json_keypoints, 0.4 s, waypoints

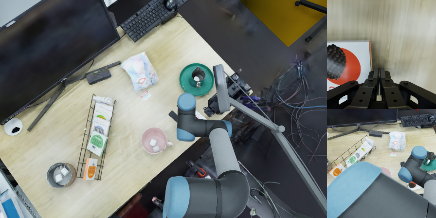R 372 -289 25, -7 -8 -99, 100 -4 -7, 1. Camera 284 3 1372, 14 -17 -98, -74 -67 1
{"arm": {"points": [380.8, -279.8, 144.2, 361.3, -288.5, 25.7, 382.6, -289.4, 24.2]}}

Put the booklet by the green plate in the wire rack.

{"arm": {"points": [367.4, -278.3, 145.5, 348.8, -287.9, 27.0, 368.7, -288.9, 25.6]}}
